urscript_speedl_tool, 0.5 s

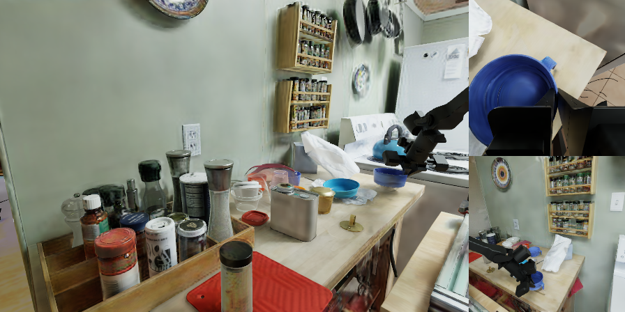R 628 251 837, 7 85 52, 97 7 -23, 2. Camera 316, 0 21 98, 100 1 0

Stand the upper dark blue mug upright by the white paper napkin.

speedl(in_tool([-0.010, 0.006, 0.007, -0.01, 0.00, 0.01]), a=5)
rq_move(255)
